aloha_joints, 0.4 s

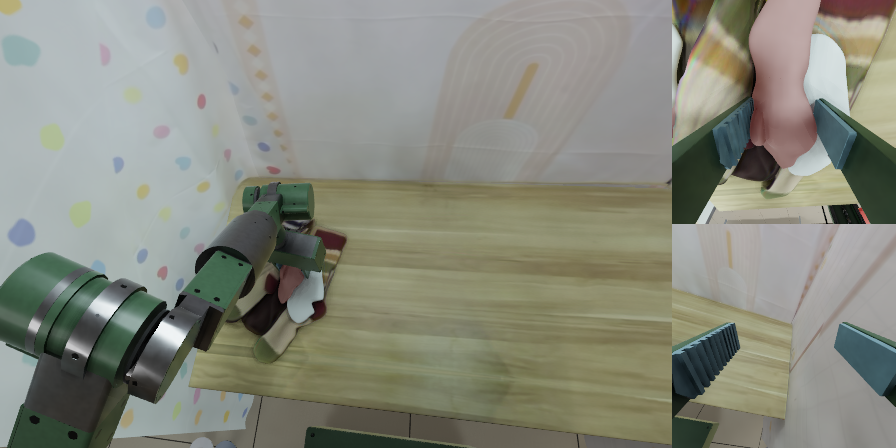R joints 146 19 -67 -139 112 83 35, 263 -469 351, 92 1 -40, 13 -95 28, 86. L joints 144 -114 -81 -81 151 48 14, 484 227 37, 0 0 -100, -15 -99 0, 51. Camera 221 16 817, 42 15 -89, 11 -99 -12
[2.520, -1.996, -1.422, -1.412, 2.633, 0.830, 0.237, 0.59, 2.555, 0.335, -1.172, -2.423, 1.947, 1.449, 0.620, 1.00]

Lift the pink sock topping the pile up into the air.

[2.520, -1.996, -1.422, -1.412, 2.633, 0.830, 0.237, 0.51, 2.555, 0.335, -1.172, -2.423, 1.947, 1.449, 0.620, 1.00]
